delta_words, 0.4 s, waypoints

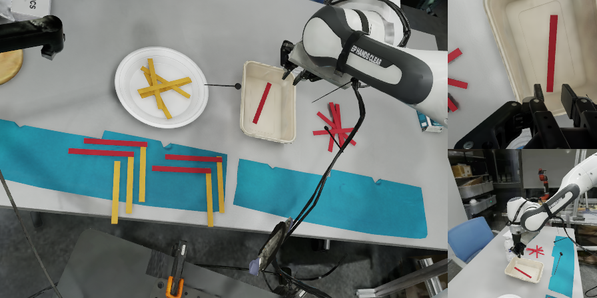R 418 735 536, 0 100 -1, -94 0 35, 27. Camera 865, 29 88 38, 95 -31 0

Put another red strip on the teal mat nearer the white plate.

R left 25 down 83 near 10 tipaway 0 close 1
